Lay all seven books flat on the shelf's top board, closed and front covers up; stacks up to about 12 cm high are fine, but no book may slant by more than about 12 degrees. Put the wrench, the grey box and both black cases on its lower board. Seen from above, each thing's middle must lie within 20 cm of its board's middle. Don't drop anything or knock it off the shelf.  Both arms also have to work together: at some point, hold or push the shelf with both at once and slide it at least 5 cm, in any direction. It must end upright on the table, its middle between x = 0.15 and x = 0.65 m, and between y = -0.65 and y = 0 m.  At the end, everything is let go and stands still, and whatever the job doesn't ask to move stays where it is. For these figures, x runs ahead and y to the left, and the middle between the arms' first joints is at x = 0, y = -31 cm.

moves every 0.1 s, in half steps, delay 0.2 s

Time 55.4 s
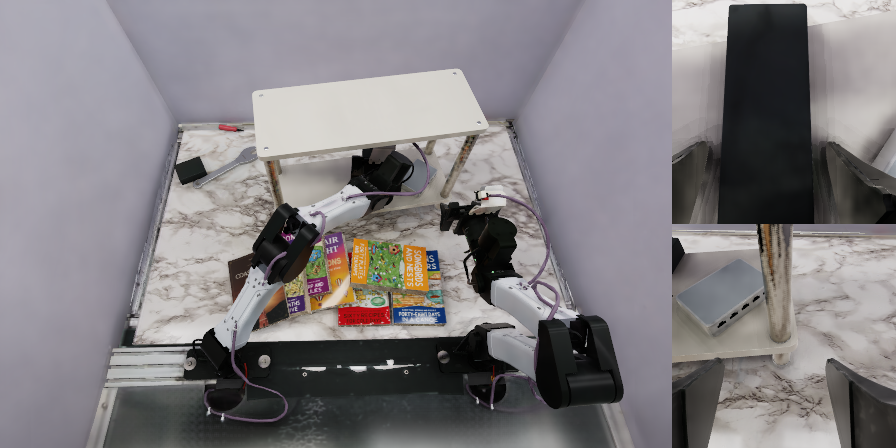C561 R578701379491512599600500509078 L526717411500549587600501499086

L507490471503502499500
L511480445508502498500
L510470421512500500500
L514458400513502501500
L514460426510502499500
L508450432512500496500
L499440438514496492500
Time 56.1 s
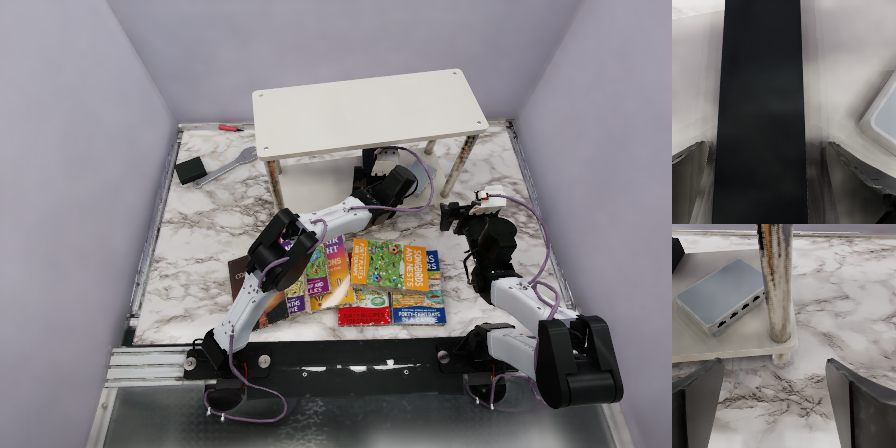C561 R578701379491512599600500509078 L528717401500546589600504498086

L490438444514494492500
L489422439514496490500
L495410433515498488500
L488412440513496487500
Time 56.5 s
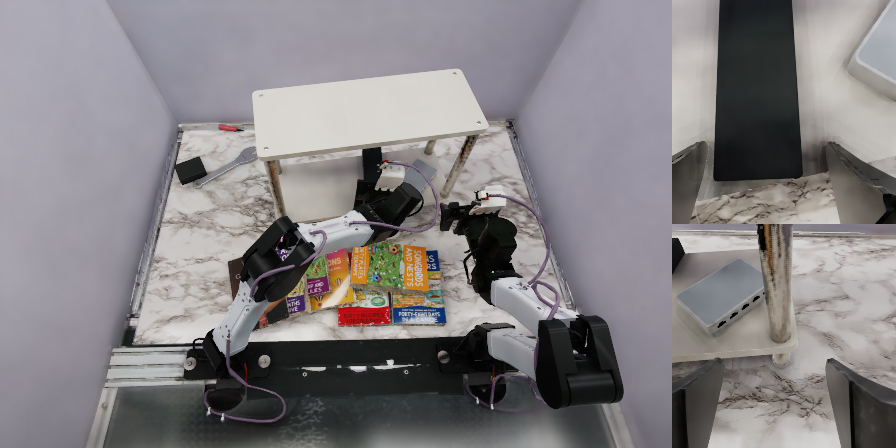C561 R578701379491512599600500509078 L528715390501545589600507496086

L468396442509500487500
L448388443504502486500
L416382446495508490500
L402376449490514489500
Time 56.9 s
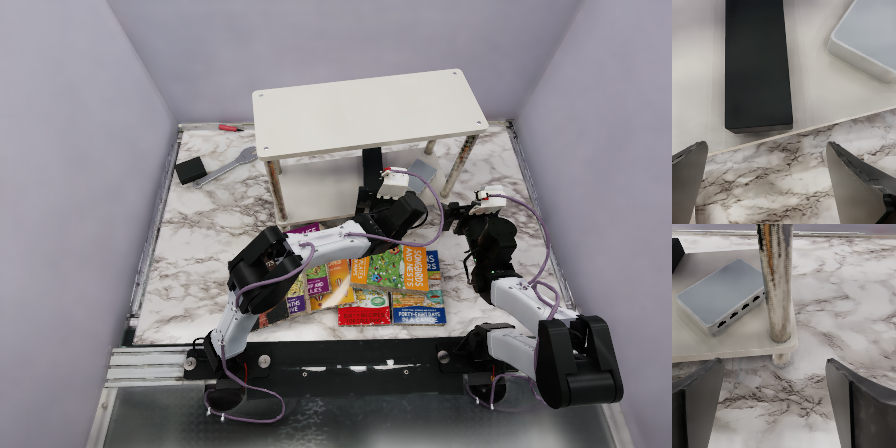C561 R578701379491512599600500509078 L528707380504543590600505493086

L402394457488518490500
L401424465485516493500
L408454465484518499500
L440482471486516503500
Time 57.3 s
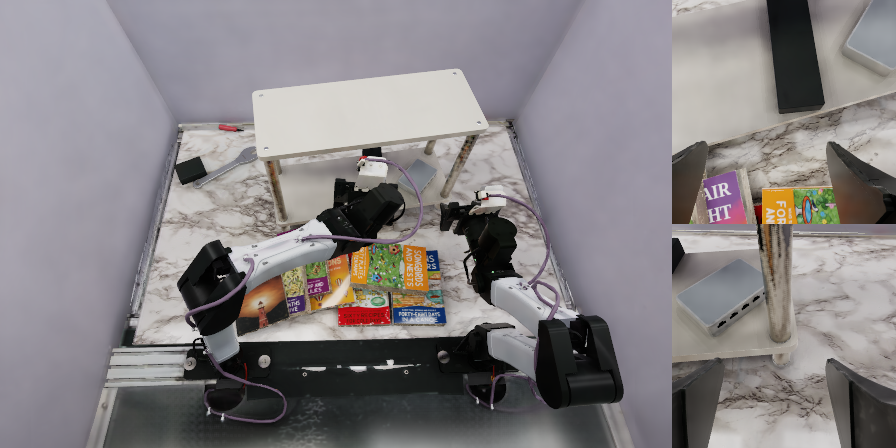C561 R578701379491512599600500509078 L514688373511544589599498489086

L439486469485516505500
L435480468487516501500
L418474465487516501500
L430472472491514499500
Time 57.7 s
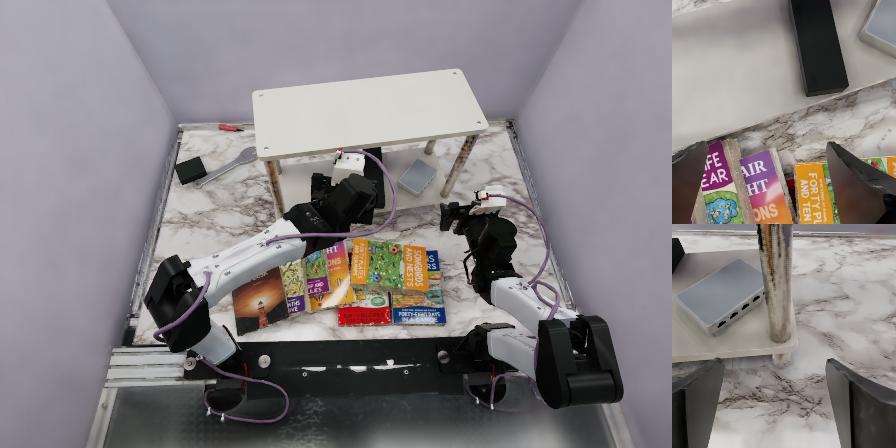C561 R578701379491512599600500509078 L504684370515551585599498484086

L433472471491514499500
L432482469490516501500
L418492465486516503500
L434492470490514501500
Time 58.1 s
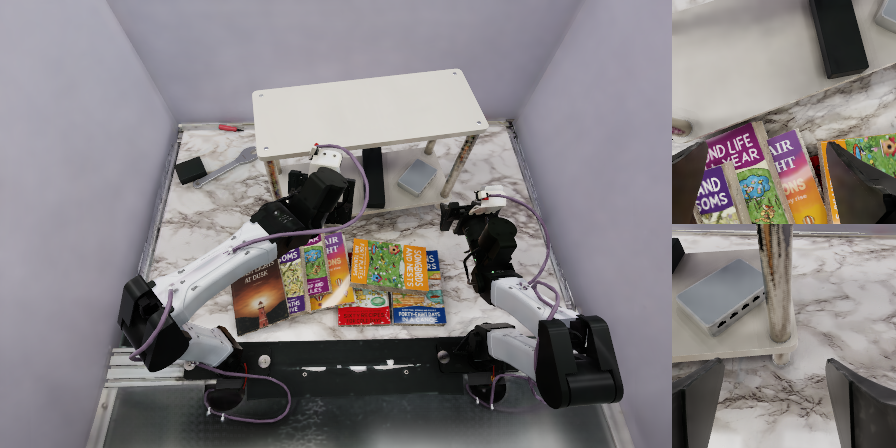C561 R578701379491512599600500509078 L493680366518555582598497480086

L436488471490516501500
L437492469490518501500
L422498467486518503500
L438496470492514502500
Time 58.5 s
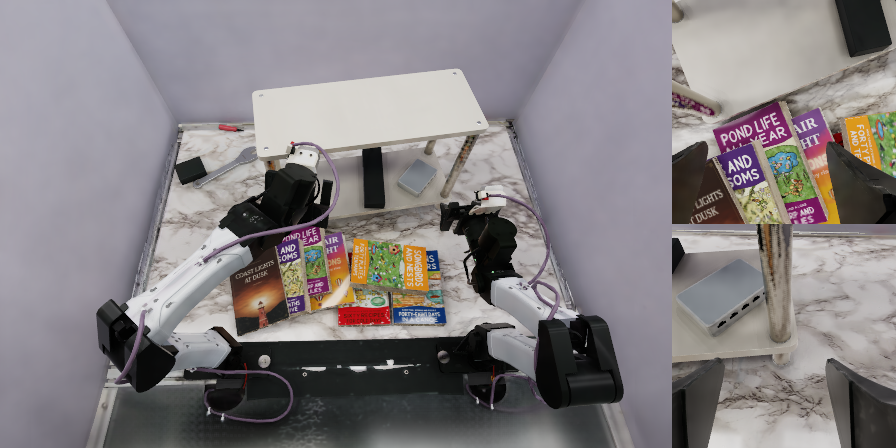C561 R578701379491512599600500509078 L481678363521559578597496477086

L440492476492518502500
L437494479489520502500
L420496484486520503500
L440490486492518502500
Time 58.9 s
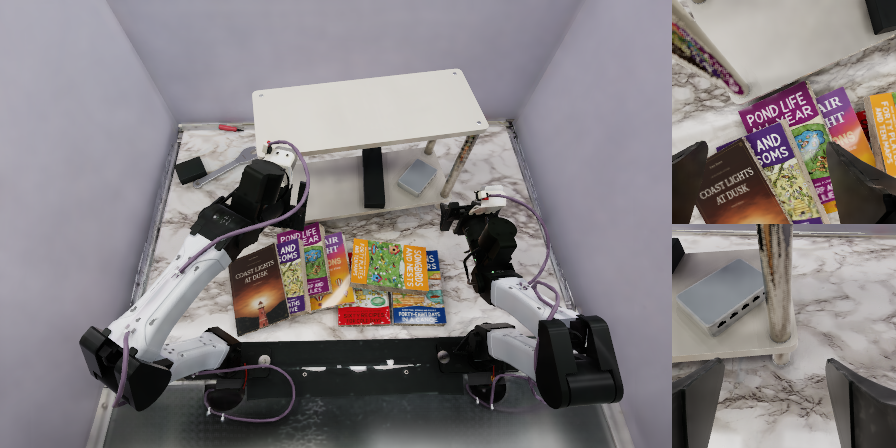C561 R578701379491512599600500509078 L470677360522564574597496475086

L453474499497524498500
L459460516500528496500
L445450534502530494500
L461460532503524495500
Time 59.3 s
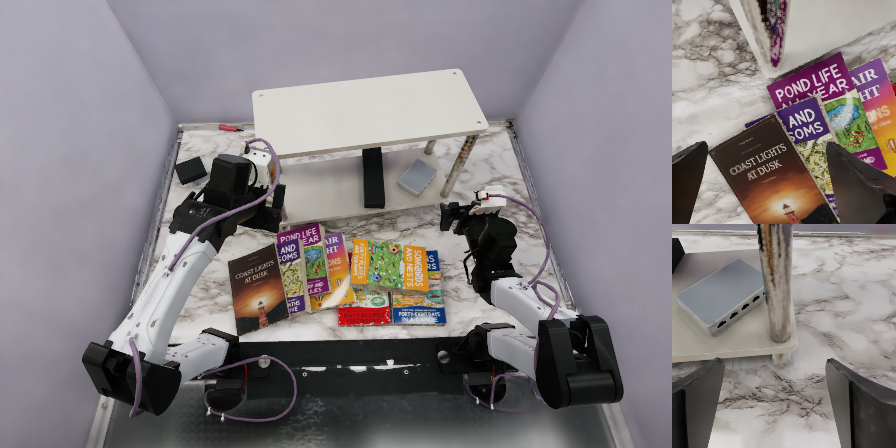C561 R578701379491512599600500509078 L457680359522571567596496473086

L474474538503530495500
L479478544503532495500
L469470563506532494500
L472470556509524494500
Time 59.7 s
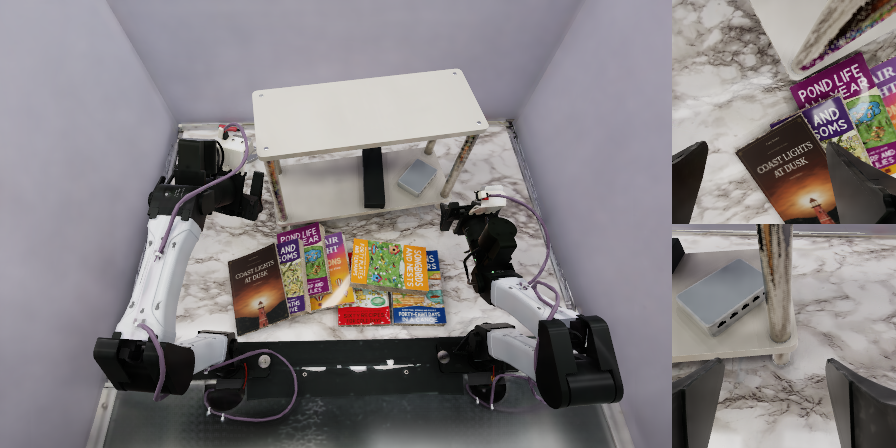C561 R578701379491512599600500509078 L447677365526573563594494468086

L477474554512526493500
L479476555512528493500
L468474572514528492500
L475478562514522492500
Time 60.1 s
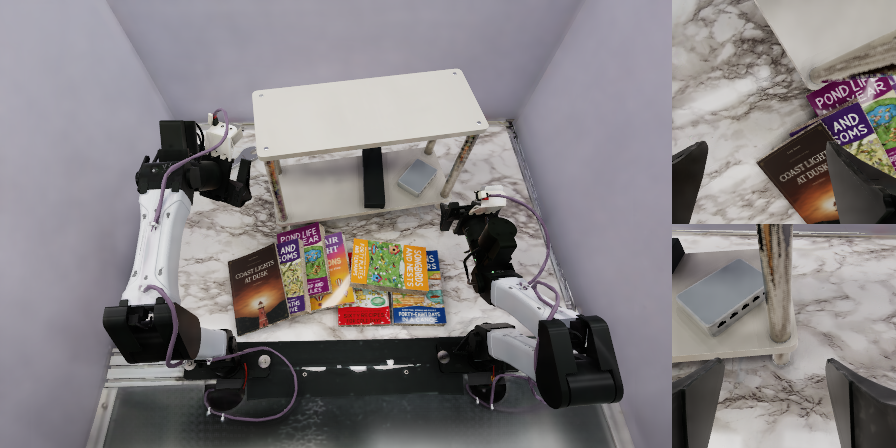C561 R578701379491512599600500509078 L440677373531573560592493461086

L479488560513524491500
L480488561515526491500
L471486579518526490500
L476488563517522492500
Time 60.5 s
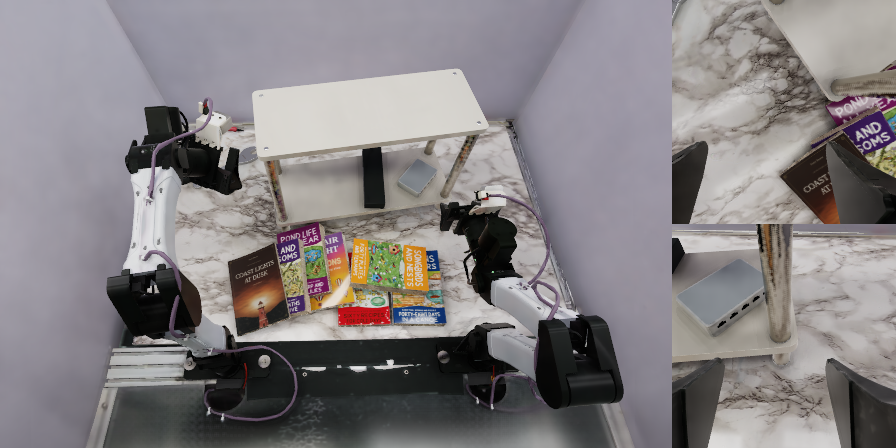C561 R578701379491512599600500509078 L434678382537572559589491455086

L480496561517522492500
L481496564519524493500
L474496578523526491500
L477494566520522491500
